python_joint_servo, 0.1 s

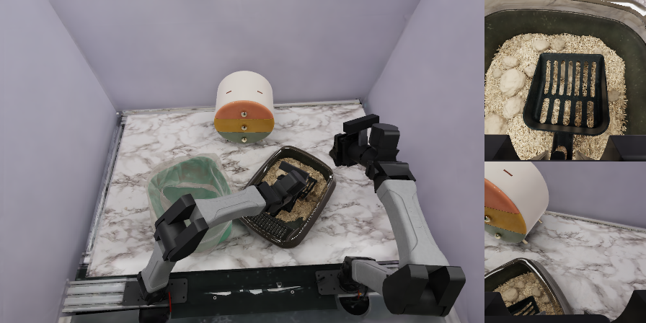R joints -6 68 62 -28 -19 -12, 349 -295 220, 81 24 -53, 29 -96 0, 44. L joints -62 119 90 -23 -14 -22, 261 -135 55, 50 -42 -76, -60 -80 5, 31. Camera -115 25 925, 54 -1 -84, -5 -100 -1
right.servo_j([-0.098, 1.192, 1.087, -0.486, -0.329, -0.216])
right.gripper.move(0.044)
left.servo_j([-1.087, 2.083, 1.579, -0.395, -0.244, -0.378])
left.gripper.move(0.031)

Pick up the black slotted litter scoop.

left.servo_j([-1.085, 2.097, 1.612, -0.401, -0.249, -0.382])
left.gripper.move(0.000)
